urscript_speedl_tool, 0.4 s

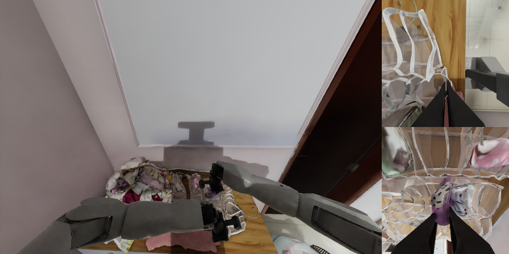R 143 698 430, -3 100 -1, -8 1 100, 22. L 159 733 240, 44 90 0, -1 0 -100, 3. Base. Camera 800, -1 45 89, 100 1 0

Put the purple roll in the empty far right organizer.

speedl(in_tool([0.002, -0.012, -0.105, 0.04, 0.00, 0.00]), a=5) # right
rq_move(211) # right
speedl(in_tool([0.001, 0.000, 0.001, 0.00, -0.01, 0.00]), a=5) # left
rq_move(255) # left
set_base([0.000, 0.000, 0.002])
